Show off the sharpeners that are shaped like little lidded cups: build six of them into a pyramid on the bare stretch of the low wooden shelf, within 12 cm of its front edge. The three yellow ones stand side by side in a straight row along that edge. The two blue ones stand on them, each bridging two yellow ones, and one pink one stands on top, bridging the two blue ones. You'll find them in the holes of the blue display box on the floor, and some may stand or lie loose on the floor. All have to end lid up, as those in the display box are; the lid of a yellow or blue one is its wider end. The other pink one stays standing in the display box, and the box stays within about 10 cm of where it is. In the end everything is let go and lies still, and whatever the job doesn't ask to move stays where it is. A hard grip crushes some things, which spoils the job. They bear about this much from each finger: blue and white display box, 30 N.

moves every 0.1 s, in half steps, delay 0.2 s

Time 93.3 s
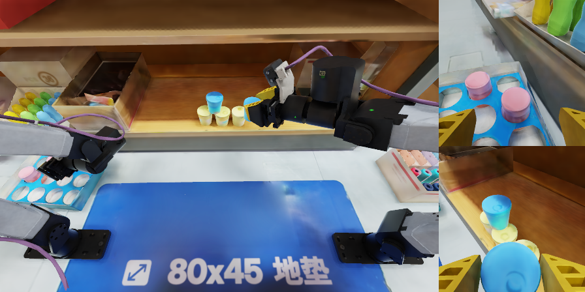C553 R519580342428530562565498576047 L372618325409528532534503594068

R463496535 L469502553520504496500
R465494531 L472498546522502496500
R467496527 L476494544522504496500
R472496522 L482494543522504496500
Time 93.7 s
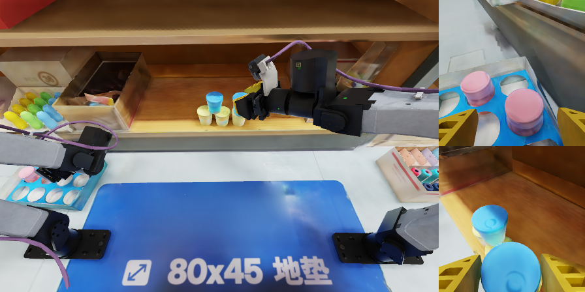C553 R512581349428532562565499576047 L365624326409529529533509594066

R476492518506502505490 L483496533520502496500
R483498512504502504490 L485494529520502496500
R487502507 L488492525522502496500
R489502505 L490490523522502496500
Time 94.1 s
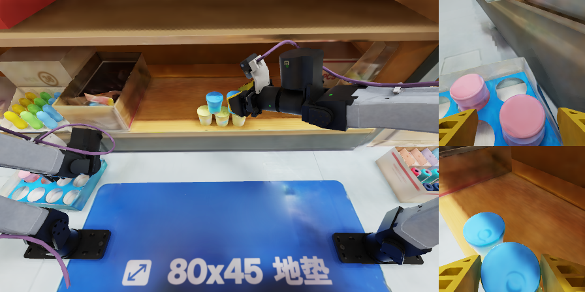C553 R509583352428532562565499576047 L362626328409529531534509594066

R492502503 L490492519520500498500
R494506501 L490492517522500498500
R496510502 L491494513520500498500
R496514500 L493490515520500496500
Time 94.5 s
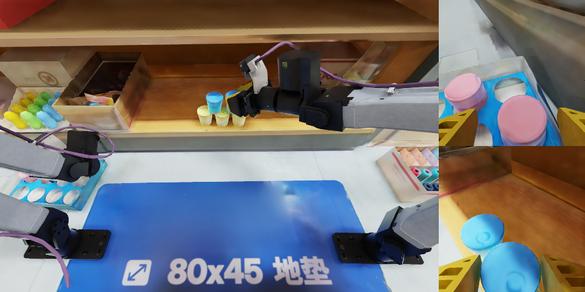C553 R508583353428531562565498576047 L361627328410529532535508593066

R496520498 L494482520522500496500
R498522498 L496482522522498496500
R498526496 L496482520520498496500
R500526496 L496482518520498496500
